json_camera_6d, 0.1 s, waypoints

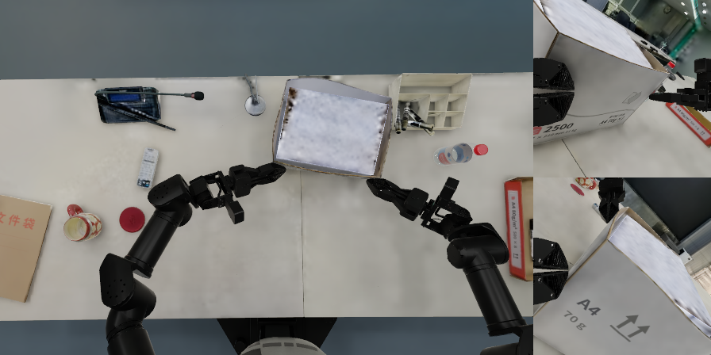R 318 15 1027, -80 -45 39, 60 -55 58, 0. L 48 -23 1022, 92 -25 32, -6 71 71, 0. Camera 1172, -1 -3 -100
{"right": {"position": [0.318, 0.015, 1.027], "rotation": [0.047, -0.701, -0.711, 0.600, -0.550, 0.582], "gripper": 0.000}, "left": {"position": [0.048, -0.023, 1.022], "rotation": [0.399, 0.665, -0.631, -0.057, 0.705, 0.707], "gripper": 0.000}}

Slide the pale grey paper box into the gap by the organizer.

{"right": {"position": [0.324, -0.005, 1.015], "rotation": [0.060, -0.676, -0.735, 0.612, -0.557, 0.562], "gripper": 0.000}, "left": {"position": [0.049, -0.029, 1.019], "rotation": [0.401, 0.664, -0.631, -0.048, 0.703, 0.709], "gripper": 0.000}}
